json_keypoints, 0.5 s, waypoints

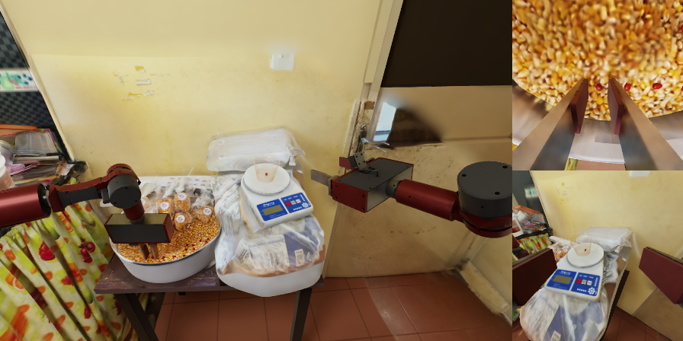R 574 -178 380, 80 55 -23, 56 -83 0, 91. L 565 318 86, 1 0 -100, 0 -100 0, 21. Base. Camera 88 -1 697, 84 0 -55, 0 -100 -1
{"right": {"points": [477.7, -244.1, 407.2, 542.8, -132.3, 379.9, 605.7, -224.2, 380.3]}, "left": {"points": [564.0, 317.9, 205.8, 564.6, 297.2, 85.8, 564.7, 338.2, 85.7]}, "base": [0.0, 0.0, 0.000]}

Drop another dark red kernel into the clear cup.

{"right": {"points": [477.6, -243.9, 407.2, 542.8, -132.0, 379.9, 605.7, -224.3, 380.3]}, "left": {"points": [563.4, 317.3, 196.7, 564.0, 296.6, 76.8, 564.2, 337.0, 76.7]}, "base": [0.0, 0.0, 0.001]}
